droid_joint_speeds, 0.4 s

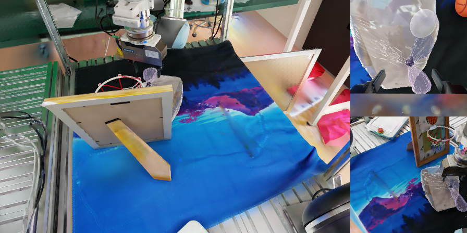R joints -30 -116 124 -97 -88 7, 313 -47 112, 0 0 -100, -59 -81 0, 85. Camera 1030 -135 660, -64 17 -75, 28 96 -2

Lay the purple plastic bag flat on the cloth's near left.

[0.00, 0.00, 0.07, -0.07, 0.00, 0.00, 0.25]
